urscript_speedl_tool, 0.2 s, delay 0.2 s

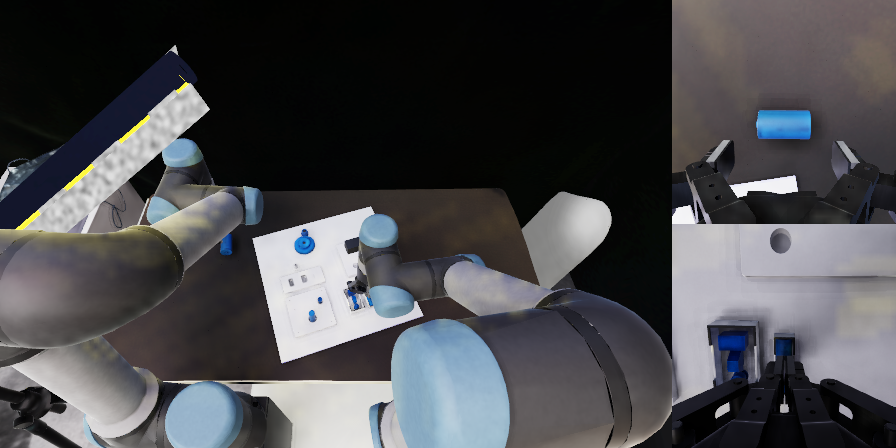R 78 888 404, 0 100 0, 95 0 31, 1. L -337 833 570, 0 100 0, -15 -1 99, 75. Camera 934, -1 82 57, 100 1 0

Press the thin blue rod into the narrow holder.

speedl(in_tool([-0.001, -0.001, 0.005, 0.00, 0.00, 0.00]), a=5) # right
rq_move(254) # right
speedl(in_tool([0.000, 0.000, 0.000, 0.00, 0.00, 0.00]), a=5) # left
rq_move(31) # left
